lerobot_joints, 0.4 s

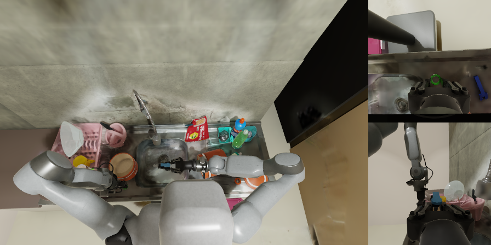R joints 30 34 -102 121 68 31 -17, 295 97 373, 1 100 -5, 100 -1 -2, 20. L joints 95 56 -2 -130 46 -5 -3, 224 344 180, 1 -14 -99, 3 99 -14, 30. Camera 31 -9 1378, 47 -3 -88, -4 -100 1
{"right_j1.pos": 30.4, "right_j2.pos": 34.2, "right_j3.pos": -102.0, "right_j4.pos": 121.2, "right_j5.pos": 68.3, "right_j6.pos": 30.9, "right_j7.pos": -16.6, "right_grip.pos": 22, "left_j1.pos": 95.2, "left_j2.pos": 55.6, "left_j3.pos": -1.9, "left_j4.pos": -130.2, "left_j5.pos": 45.8, "left_j6.pos": -5.0, "left_j7.pos": -3.5, "left_grip.pos": 33}

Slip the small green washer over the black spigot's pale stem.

{"right_j1.pos": 25.9, "right_j2.pos": 31.4, "right_j3.pos": -96.5, "right_j4.pos": 122.5, "right_j5.pos": 69.1, "right_j6.pos": 33.0, "right_j7.pos": -21.2, "right_grip.pos": 9, "left_j1.pos": 76.5, "left_j2.pos": 54.0, "left_j3.pos": 8.9, "left_j4.pos": -129.8, "left_j5.pos": 60.9, "left_j6.pos": -6.4, "left_j7.pos": -32.7, "left_grip.pos": 21}
